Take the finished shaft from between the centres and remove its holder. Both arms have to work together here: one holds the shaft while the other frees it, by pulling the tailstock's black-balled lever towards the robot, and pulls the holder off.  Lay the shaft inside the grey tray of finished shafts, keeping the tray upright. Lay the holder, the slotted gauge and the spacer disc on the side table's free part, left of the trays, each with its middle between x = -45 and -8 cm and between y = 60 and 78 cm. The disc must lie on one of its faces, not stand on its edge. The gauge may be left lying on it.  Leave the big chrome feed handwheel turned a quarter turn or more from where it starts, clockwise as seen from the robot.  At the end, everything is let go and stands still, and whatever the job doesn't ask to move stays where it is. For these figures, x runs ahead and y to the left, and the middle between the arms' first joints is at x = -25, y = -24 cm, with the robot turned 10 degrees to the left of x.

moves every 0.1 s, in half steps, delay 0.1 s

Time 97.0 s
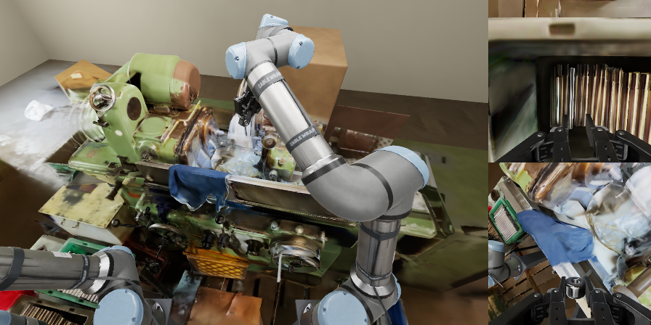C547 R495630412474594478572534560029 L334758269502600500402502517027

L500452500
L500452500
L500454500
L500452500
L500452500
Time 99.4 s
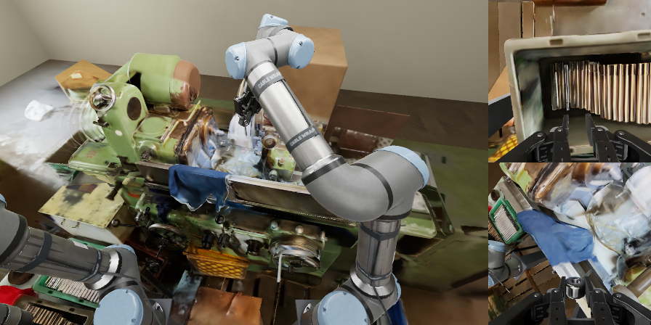C547 R495630412474594478572534560029 L331737275497600499404497529027

L461394696495594540500
L480374732495608546500
L493398689498586537500
L517386710499594540500
L546374728501602544500
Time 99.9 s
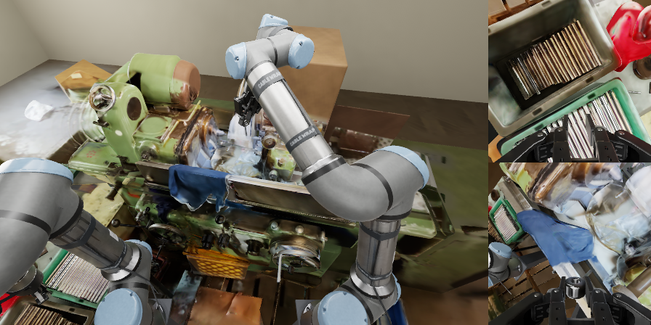C547 R495630412474594478572534560029 L326721303476597503430481569027

L546398683502582535500
L577382706504594541500
L615368718505602545500
L600394675504582537500
L637378685508592542500
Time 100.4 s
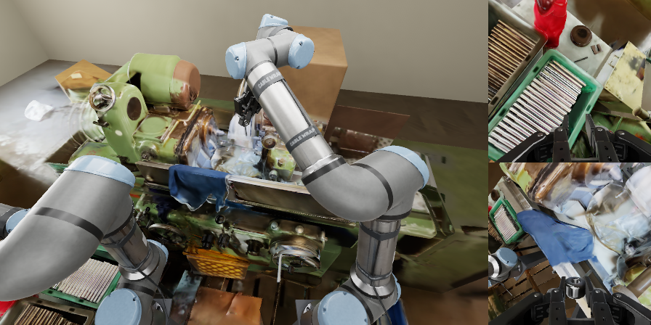C547 R495630412474594478572534560029 L337703335461590520477470592027

L670370680511598543500
L643396640510580535500
L673386636511586538500
L694382622514588540500
L658406593511570532500
